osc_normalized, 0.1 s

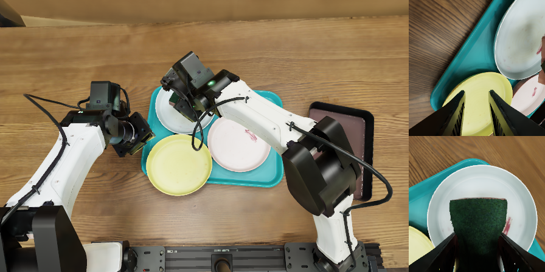R 410 89 85, 32 33 -89, 81 -59 7, 46. L 308 198 89, 21 -31 -93, 53 -76 37, 26. Camera 67 37 788, 33 1 -95, -2 -100 -2

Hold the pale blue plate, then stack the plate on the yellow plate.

[0.000, 0.000, 0.000, 0.000, 0.000, 0.000, 0.11, 0.077, -0.013, -0.038, -0.003, -0.032, 0.004, 0.41]
